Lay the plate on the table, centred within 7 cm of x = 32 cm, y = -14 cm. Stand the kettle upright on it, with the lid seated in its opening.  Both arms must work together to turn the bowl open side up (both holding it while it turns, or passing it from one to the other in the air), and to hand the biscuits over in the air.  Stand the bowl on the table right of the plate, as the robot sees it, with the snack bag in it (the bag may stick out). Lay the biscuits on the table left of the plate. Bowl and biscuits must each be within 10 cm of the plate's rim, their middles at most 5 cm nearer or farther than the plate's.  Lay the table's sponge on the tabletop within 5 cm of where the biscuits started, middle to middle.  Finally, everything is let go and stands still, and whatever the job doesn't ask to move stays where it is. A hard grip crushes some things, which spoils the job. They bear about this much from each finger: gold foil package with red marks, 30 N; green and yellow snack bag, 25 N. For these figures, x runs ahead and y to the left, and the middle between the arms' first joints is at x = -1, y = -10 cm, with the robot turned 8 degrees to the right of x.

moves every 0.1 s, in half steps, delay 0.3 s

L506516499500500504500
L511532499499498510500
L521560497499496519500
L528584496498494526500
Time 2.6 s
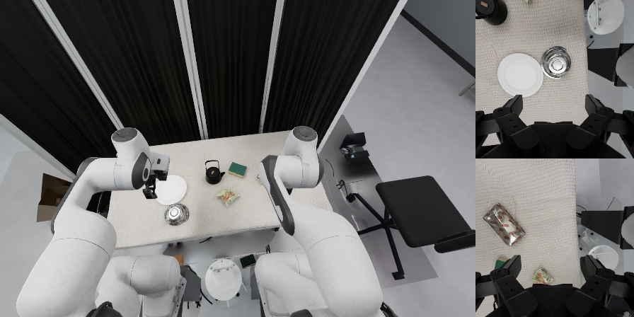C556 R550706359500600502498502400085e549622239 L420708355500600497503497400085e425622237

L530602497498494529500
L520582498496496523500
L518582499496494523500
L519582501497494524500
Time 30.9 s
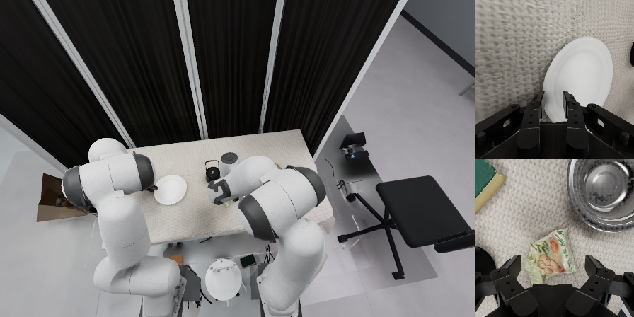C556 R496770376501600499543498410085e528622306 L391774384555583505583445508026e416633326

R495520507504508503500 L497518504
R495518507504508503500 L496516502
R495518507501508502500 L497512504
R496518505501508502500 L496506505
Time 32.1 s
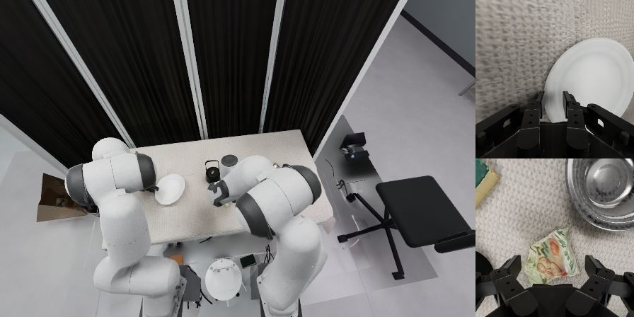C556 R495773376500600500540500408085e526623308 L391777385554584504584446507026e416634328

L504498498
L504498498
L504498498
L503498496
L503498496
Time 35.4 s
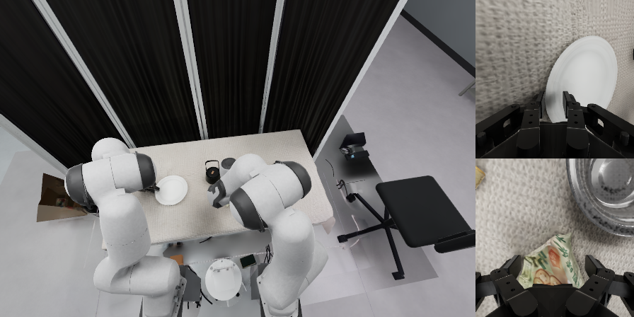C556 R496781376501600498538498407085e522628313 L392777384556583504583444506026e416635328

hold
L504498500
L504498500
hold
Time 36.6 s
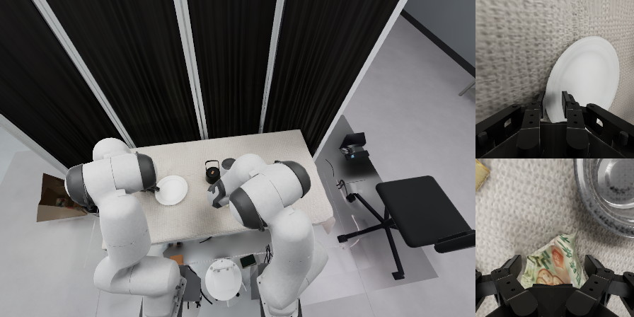C556 R495781377500600500539500408078e522628314 L392777384554584504584446507018e417634327

L497498499500500500488
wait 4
R504484498 L497492499500500488490
R501466497 L497486499502500478490
R515440494495502491500 L496478500502500467490
R525414488490504485500 L491474505505502459490
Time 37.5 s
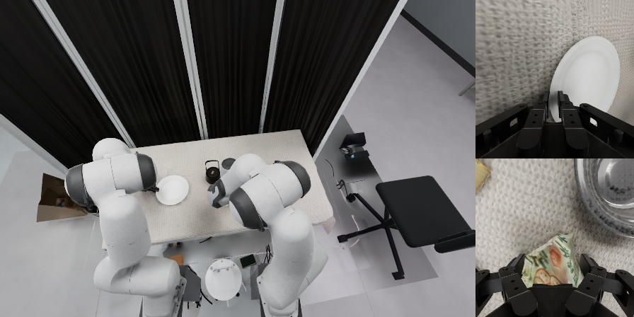C556 R495781377500600500539500408072e522628313 L392777384554584504584446507012e416634327

R525406488490504482500 L487482509507504462490
R539404488487508477500 L483490511507504462491
R554410486487508473500 L486500512505504463493
R566422484487510468500 L491506512505506463493
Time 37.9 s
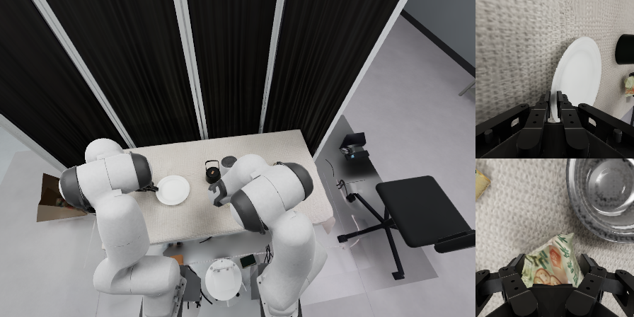C556 R498777376505600497540495408072e523626311 L394772382566575505574434508008e413634327

R576430485488510466500 L489506513507506462494
R582434487487510464500 L489504513508506461495
R580438488488510466500 L488502511508504461495
R584438490490510465500 L486498512508504461496
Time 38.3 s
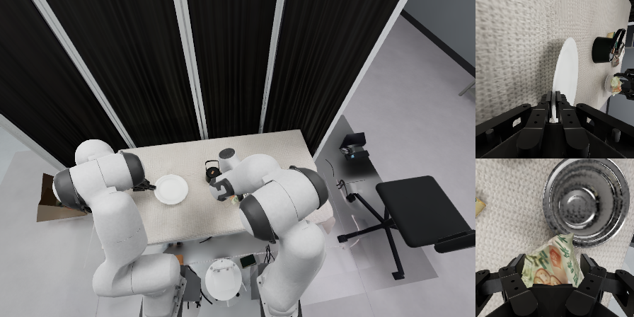C556 R506767373517598488537483409072e529621305 L393767382579562507561421508005e406637328

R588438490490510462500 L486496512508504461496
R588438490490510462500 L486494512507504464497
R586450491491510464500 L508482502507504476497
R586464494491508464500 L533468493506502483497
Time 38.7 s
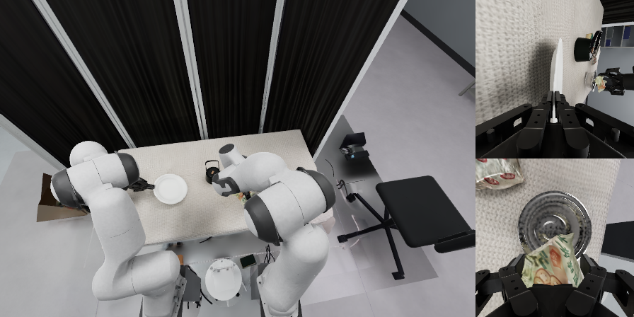C556 R518761369531593478531469410072e532620303 L393764382589546507545411507003e400643332

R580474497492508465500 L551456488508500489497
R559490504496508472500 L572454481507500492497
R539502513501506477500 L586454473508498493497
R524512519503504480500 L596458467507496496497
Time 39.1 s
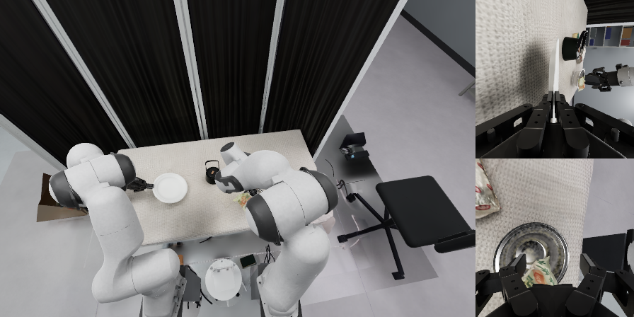C556 R530757365543585470523457413072e532620303 L393761382593536507535407506003e396646332

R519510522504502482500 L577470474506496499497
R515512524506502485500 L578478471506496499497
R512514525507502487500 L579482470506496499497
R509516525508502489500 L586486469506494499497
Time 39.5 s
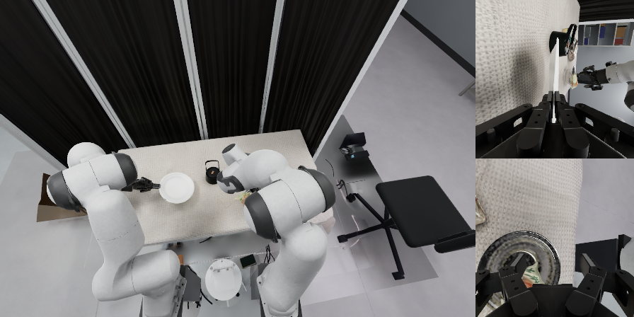C556 R534758363547581466519453414072e531621305 L405756379594533507532406506003e401639328

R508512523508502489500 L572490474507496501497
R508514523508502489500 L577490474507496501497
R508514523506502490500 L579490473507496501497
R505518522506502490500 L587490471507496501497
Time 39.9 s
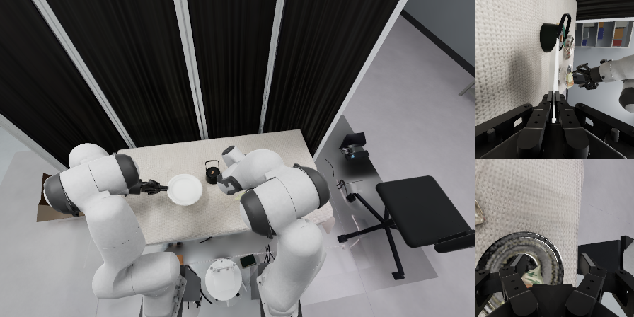C556 R535761363549580466518453414072e529622307 L416753374594532509531405507003e406633323

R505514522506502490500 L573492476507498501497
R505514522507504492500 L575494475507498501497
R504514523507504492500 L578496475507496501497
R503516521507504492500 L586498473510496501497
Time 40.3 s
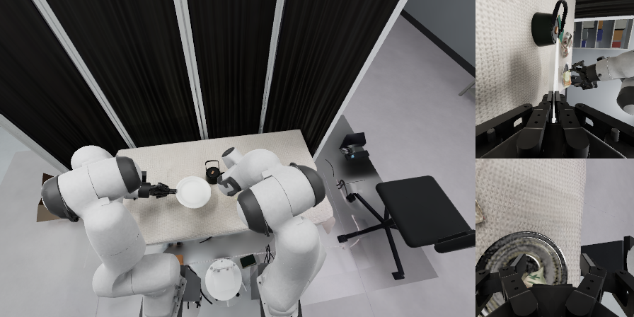C556 R535764364550580466518452414072e527624309 L428752370594531510530405508003e410629319

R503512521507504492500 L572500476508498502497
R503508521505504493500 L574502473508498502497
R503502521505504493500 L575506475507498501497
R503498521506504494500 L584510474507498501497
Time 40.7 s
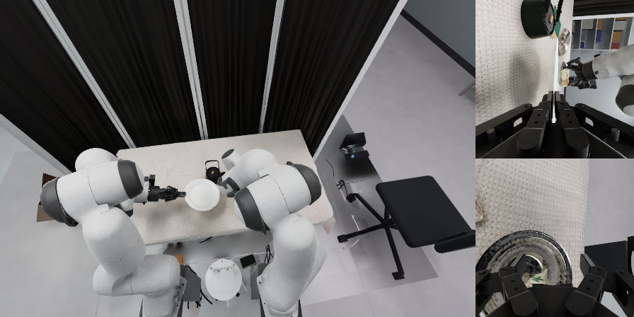C556 R535767364550580467518453414072e526625310 L439752366594531512530405508003e413625315

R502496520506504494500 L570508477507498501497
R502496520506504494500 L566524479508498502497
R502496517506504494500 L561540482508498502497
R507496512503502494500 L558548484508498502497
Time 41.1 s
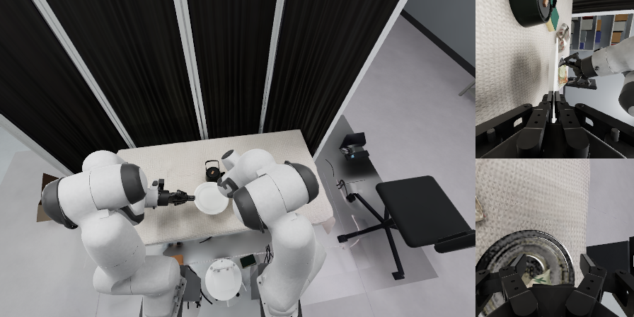C556 R535768364551580467518453414072e525626311 L451754362594530513529405508003e416624312

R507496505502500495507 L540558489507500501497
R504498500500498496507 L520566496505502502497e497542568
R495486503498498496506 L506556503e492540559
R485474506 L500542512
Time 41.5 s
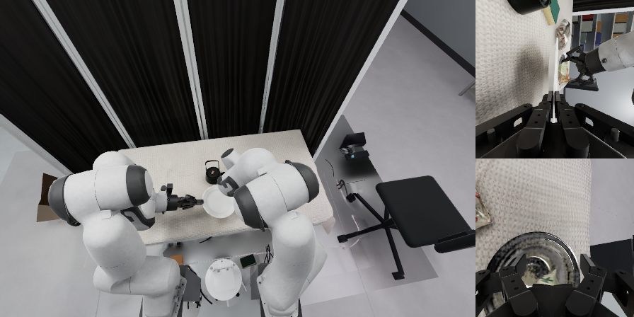C556 R535768366551580468516455412072e525626312 L460757358594530516529405508003e419624313

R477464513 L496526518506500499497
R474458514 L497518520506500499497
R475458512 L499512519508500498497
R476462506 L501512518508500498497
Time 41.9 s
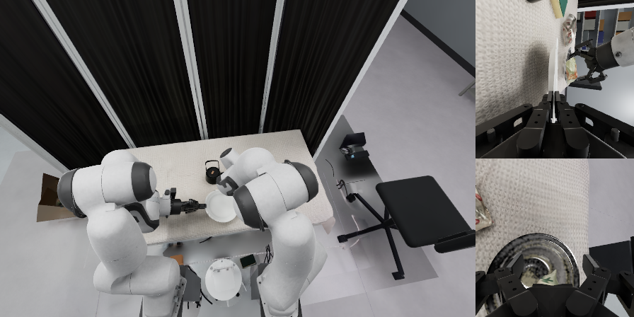C556 R535767367553579468515454413079e525626312 L462763356594531515530405508003e420627318

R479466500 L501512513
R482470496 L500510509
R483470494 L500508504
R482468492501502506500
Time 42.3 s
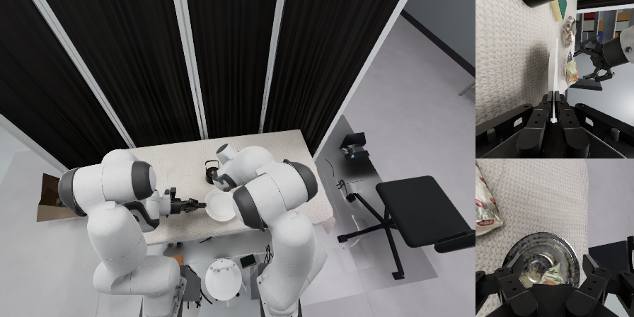C556 R532762371554578468515454413079e525626312 L462764357594531516530405506003e419628319

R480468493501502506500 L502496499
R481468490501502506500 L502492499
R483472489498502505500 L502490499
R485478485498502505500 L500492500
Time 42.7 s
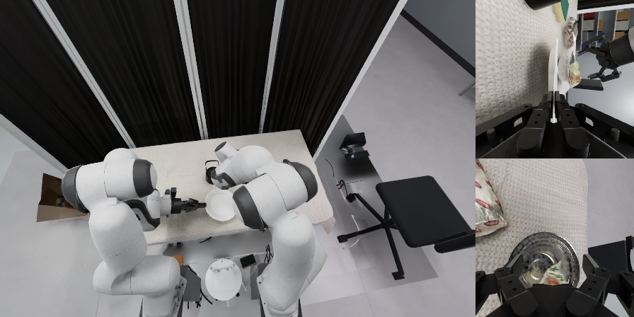C556 R531760372554578468515454412079e525626312 L462766358594530516530405505003e419629322

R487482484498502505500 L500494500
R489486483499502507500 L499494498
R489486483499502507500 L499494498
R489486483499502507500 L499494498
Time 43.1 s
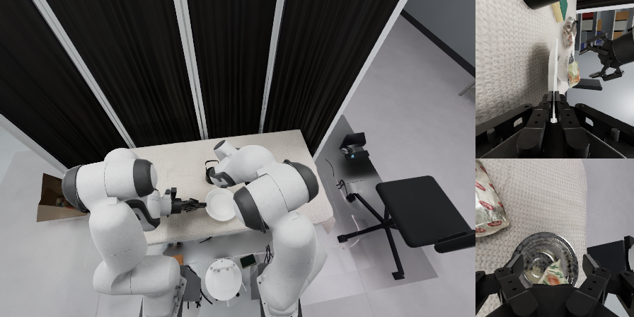C556 R530759373555578468515454412079e525626311 L462766358594530515529404505003e419630322

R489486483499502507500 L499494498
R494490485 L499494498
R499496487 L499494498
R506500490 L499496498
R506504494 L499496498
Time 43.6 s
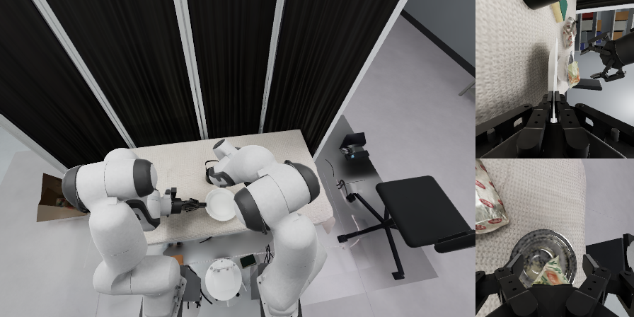C556 R528757372553579468515455412079e526625310 L462766358594530516529404505003e419630322

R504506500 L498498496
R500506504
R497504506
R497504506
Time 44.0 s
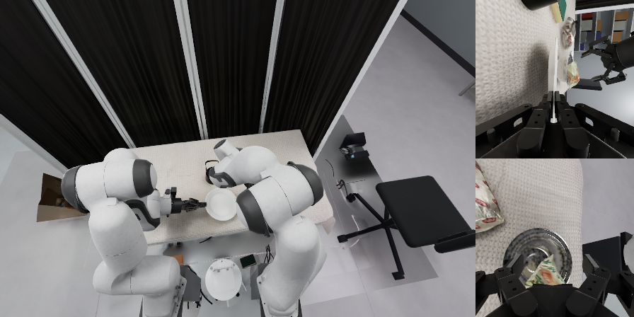C556 R529756370552579467514454412079e527624309 L462765358594529516529404505003e419629322

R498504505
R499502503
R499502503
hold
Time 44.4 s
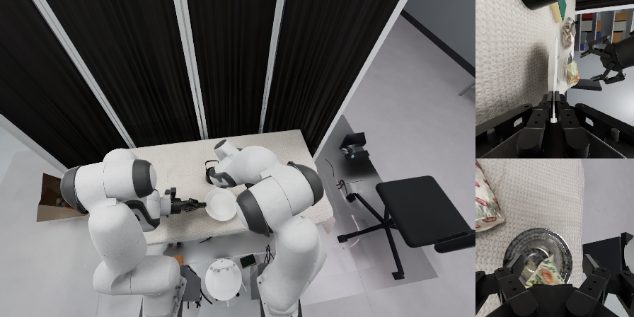C556 R529756370552579468515454412079e527624309 L462765358594530516529404505003e419629321

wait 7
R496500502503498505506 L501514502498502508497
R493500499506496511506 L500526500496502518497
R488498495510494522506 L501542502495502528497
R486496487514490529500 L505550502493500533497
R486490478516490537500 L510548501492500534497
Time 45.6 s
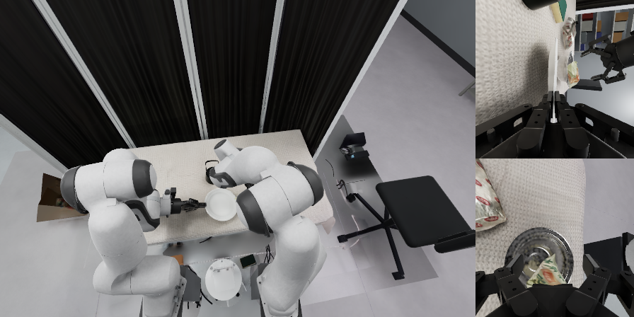C556 R528757371551580469517455412082e527623308 L462765358594531516530405505003e419629321

R486484471518490540500 L510550497492500534497
R485482469519490542500 L509536495494502526496
R487484468519488542500 L506524494495502516496
R485488469518488540500 L505516493496500509515
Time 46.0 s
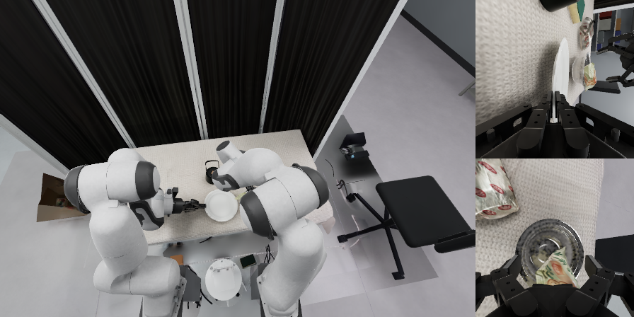C556 R525759372542588477526464411085e530622306 L461771359589544515543410507004e422628320

R485492469518488540500 L502516492495500507515
R486496471518488540500 L488510491495500507515
R487498473518488540500 L478500489497500506505
R491498475515490535500 L462486489
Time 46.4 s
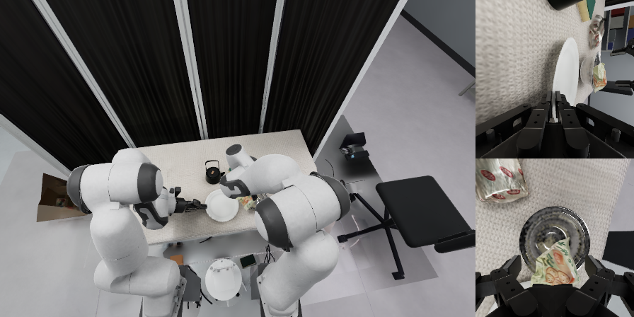C556 R521759371524596487538479410085e538617298 L461774359586550514549413507010e424627319

R495496478514490529500 L445474487500504504500
R497492481508494518500 L443462500507514512500
R498490483506496511500 L449454515515524519500
R498488485503498505500 L473452533521532525500
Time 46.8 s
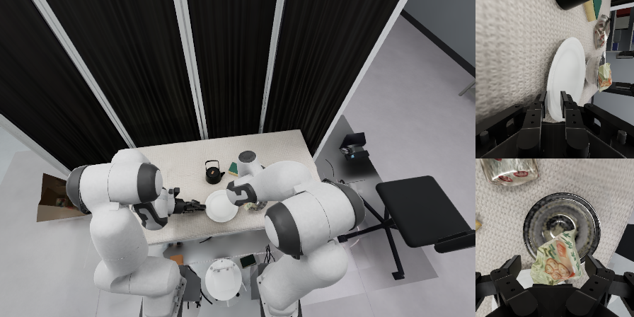C556 R519761369506600496546494411085e543616294 L458775358584552514552415508020e423627318

R498488488 L491452546523536529500
R499488489 L505458554522538531500
R499488489 L516466558521540534500
R499488489 L520472557521540534510
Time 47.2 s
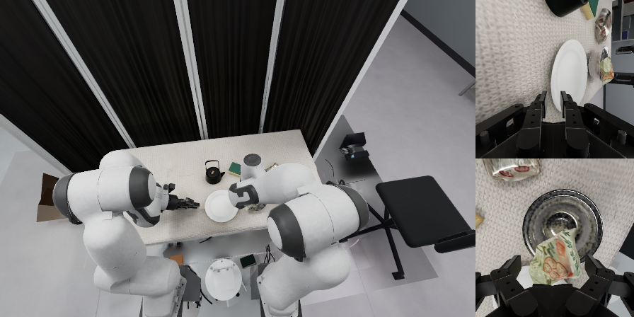C556 R519761369502600499547498412085e544615293 L451770360580559510560420496020e422623311

R500490491 L520476557521540534510
R501494493 L518478557521540534509
L516480558521540534500
L517480559522540531500
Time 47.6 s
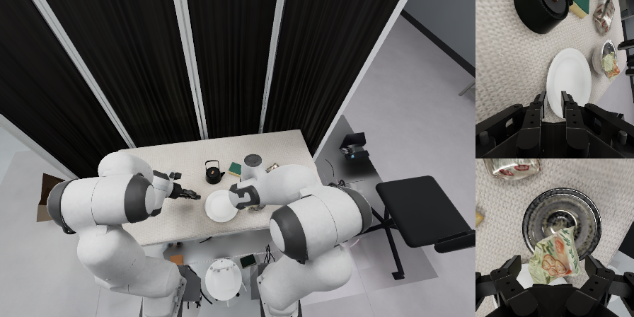C556 R518760368501600499548499412085e546615291 L452764369571571504569432475025e424619304

R501504502 L517480559522540531500
R502504504 L518480561523540533500
R502504504 L518480561521538534500
R502504504 L519480560521538534500
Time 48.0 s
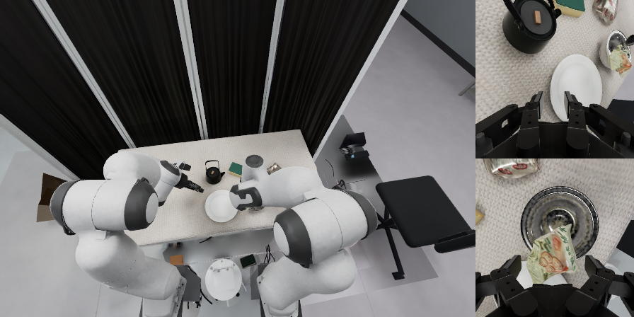C556 R518759367500600500548500412085e547615290 L455760378559581501572448454030e427619302

R502504504 L519482560523538533500
R502504504 L519482560522538531500
R502504504 L519486560522538531500
R502504504 L519488563521538534500
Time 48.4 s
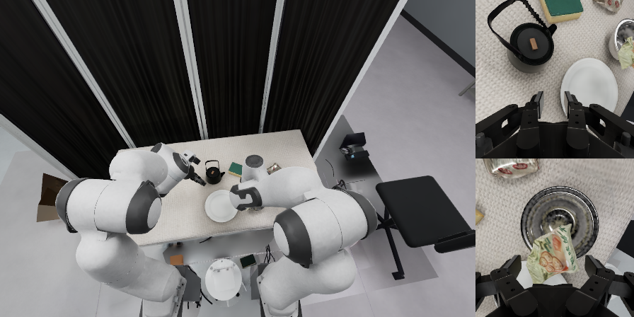C556 R518759367500600500548500412085e547615290 L458756387544590502568467435030e429619301

R502504504 L520490565521538534500
R502504504 L519494567521538534500
R502504504 L520500569521538534500
R502504504 L517506573521536534500
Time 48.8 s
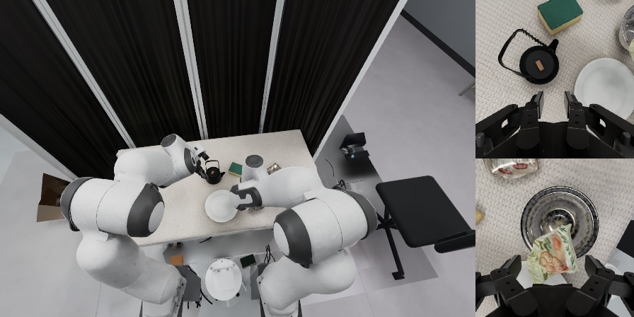C556 R518759367500600500548500412085e547615290 L461751395530595506558487419030e431619301

R500502504 L517510575521536534500
R500500504 L513514577521536534500
R498500505 L512518576519536535500
R498498505 L508520560514526526500
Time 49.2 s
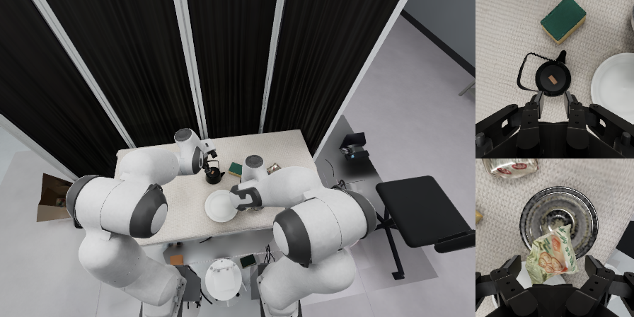C556 R519759366500600499548499412085e547615290 L465746404517597515542506409030e433619302

R498500505 L505530554514522525500
L500534550513520523500
L497538545511520524500
L497536540509518520500
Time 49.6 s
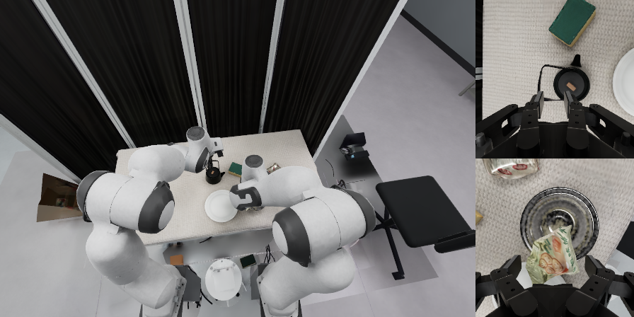C556 R519760367500600500548499412085e546615290 L468745412507597523525521405030e436621305

L496538534506512515500
L496538530504508511500
L494538526503504510500
L490540524500504509500
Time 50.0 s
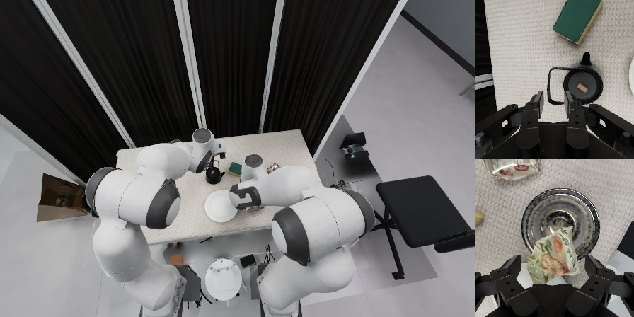C556 R519760367501600500548499412085e546615291 L469747416501596528514528405030e439623308

L492538523500504509500
L493532520500504509500
L493526520502504508500
L492522518501502506500
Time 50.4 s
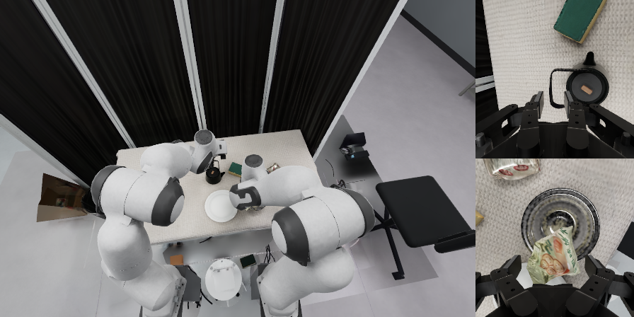C556 R519760367501600500548499412085e546615291 L469750418500596529512529405030e441624310

L491520516501502506500
L493520516499502507500
L493520516499502507500
L493520513499502507500
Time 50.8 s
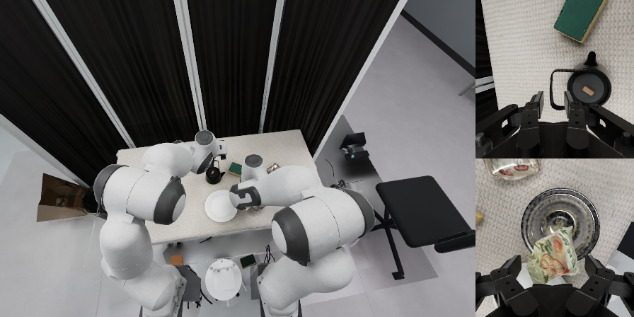C556 R519760367501600500548499412085e546615291 L469751418500595530512530405030e441625311

L496516509
L500510504
hold
L502496499
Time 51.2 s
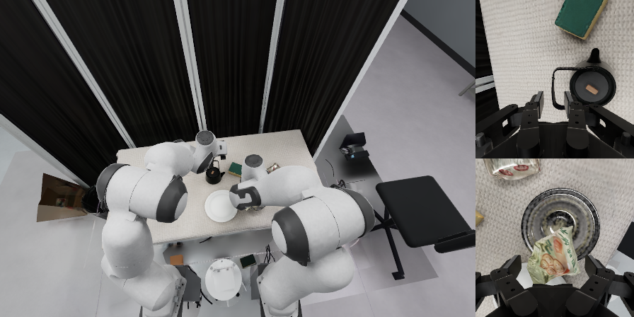C556 R519760367501600500548499412085e546615291 L468753420498595530510530405030e442626313

L498494496
L495494496
L497494495
L499496494
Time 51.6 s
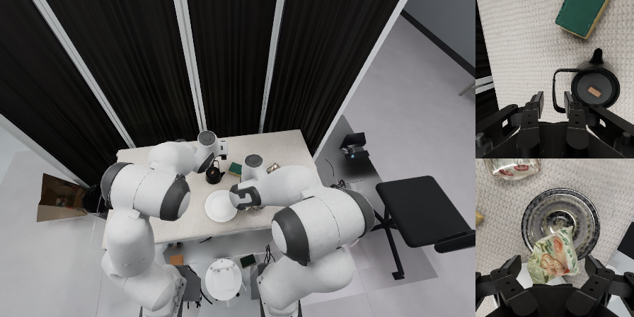C556 R519760367501600500548499412085e546615291 L468754421497595530509530405030e443627314

L499496494
L499496494
L499496494
L499496494
R504506498495504507500 L498502496499496498500
R507514501491508512500 L497508499499494498500
R510522501489504513500 L498518501499494498500
R514530504489502509500 L497526504500494500500
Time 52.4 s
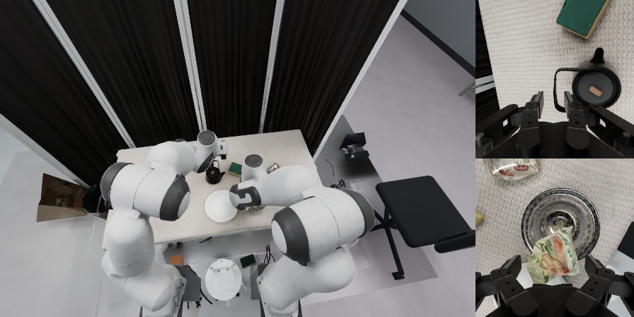C556 R519760367500600499547500412085e546615291 L468754421497595530510530405030e443627314

R512532505493498504500 L497534506
R507534505496496500500 L497540511
R503526505497494499500 L500536512
R501522506498494501500 L500534516
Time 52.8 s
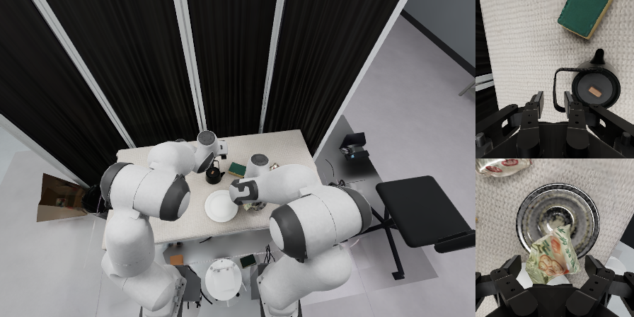C556 R519762367493600495542499409085e545615293 L468754421497595530512530405030e443627314

R501520506500494500500 L503532521
R501520506500494500500 L504532523
R503520505500494500500 L505532525
R502522504500494500500 L503532526
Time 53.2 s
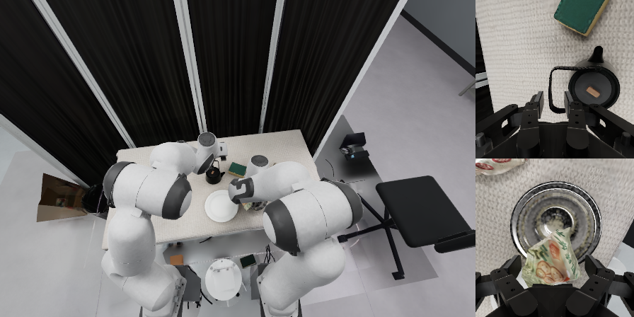C556 R519765366493600494542497409085e542616296 L467758420496596529513529405030e444628315

R501520506500492500500 L503530526
R501514506500492500500 L502524524
R501510506500494500500 L502520524
R501506506500494500500 L503518521
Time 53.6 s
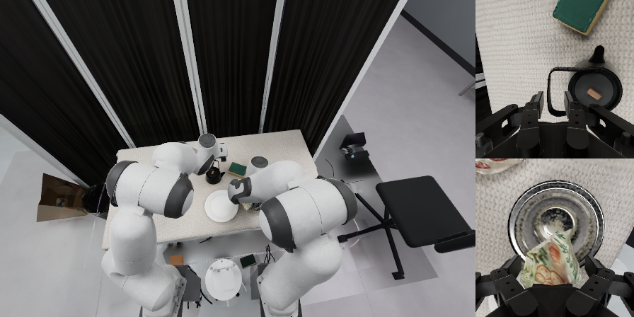C556 R519768366493600494541497409085e540617298 L467760420496596529512529405030e445629317

R500504504501494502500 L503516521
R500504504501494502500 L503516521
R500504504 L502516520
R500504504 L501514513
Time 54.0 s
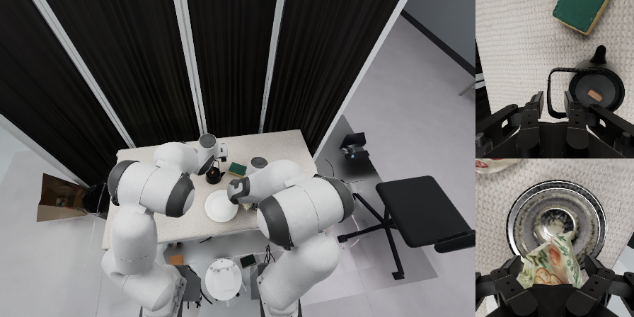C556 R519769366494600494542497409085e539618299 L467761421495596529512529405030e446630318

R501502502 L502508508
hold
L504496498
L503494496
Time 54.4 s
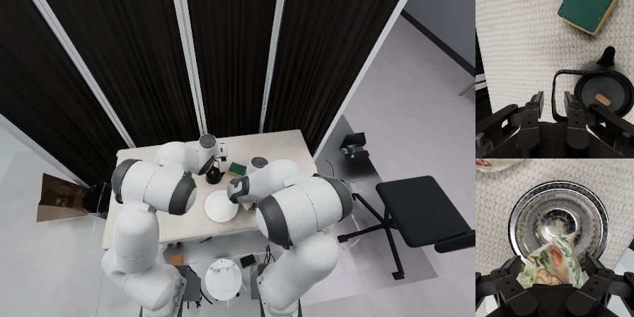C556 R519769367493600494544498410085e538618300 L467763423496595530513530406030e447632319

L502494495
L502494495
L502494495
L502494495
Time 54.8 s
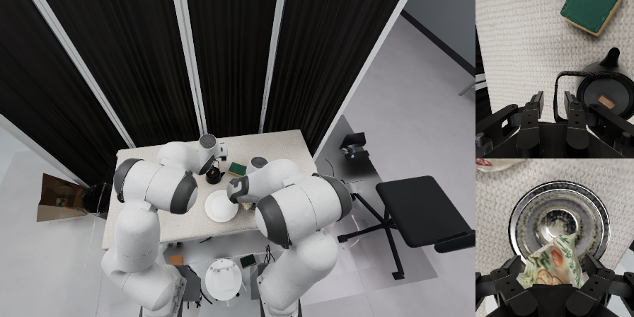C556 R519770367493600494544498410085e538618300 L467763424496595530514531406030e447632320

L502494495
L499494494
L499496494
L497496495
L496498493
L496500493
L496502493
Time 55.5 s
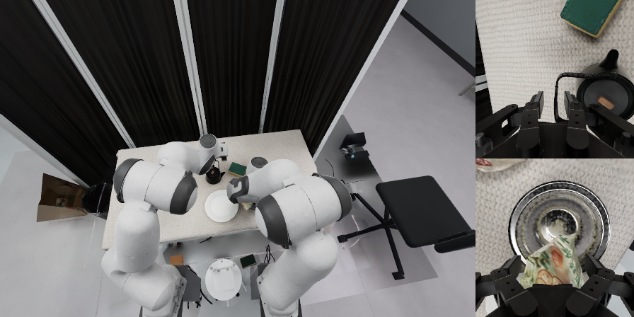C556 R519770367493600494544498410085e538618300 L468763424496595531513531406030e447632320

L497502495
hold
hold
hold
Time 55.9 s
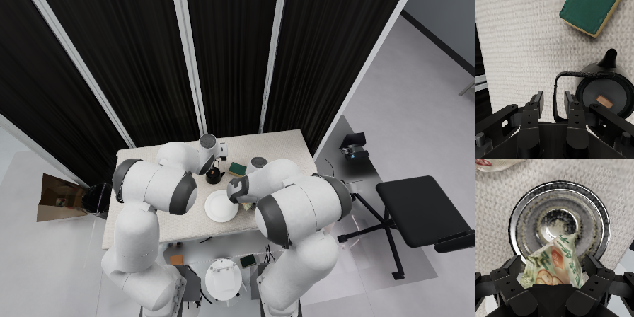C556 R519770367493600494544498410085e538618300 L468763423496595530513531406030e447632320

hold
R500498500500500500488 L500500500500500500470
R499498498500500500488 L500500500500500500470
R499498498500500500489 L500500500500500500473
L500500500500500500487
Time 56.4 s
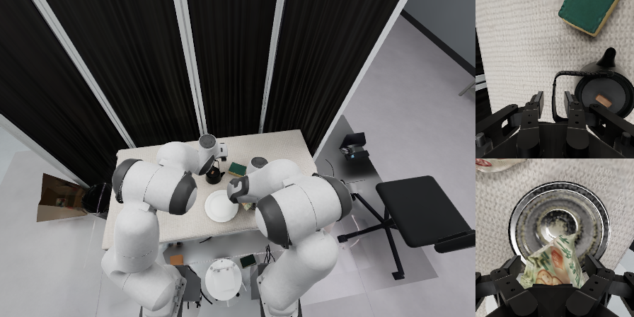C556 R520770367493600494544498410084e538618300 L467763423496595530513530406029e447632320

L500502500498500501494
L500504500498500501494
L498506501498500501494
L498506501
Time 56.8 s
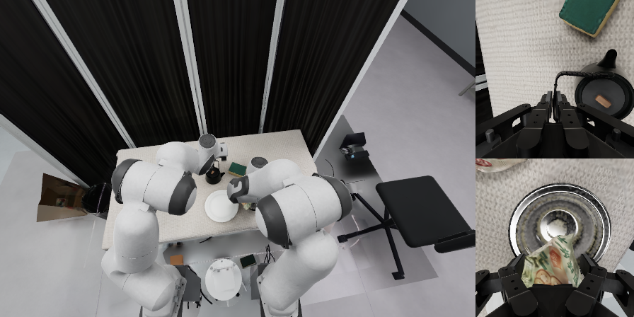C556 R520769367493600494544498410073e538618300 L468762423496595530513530406006e446632319

L498506501
L498506501
L498506501
L498498501
L498490501
R500486500 L498472501
R500474500 L498454501
R508466498493506488500 L499440503
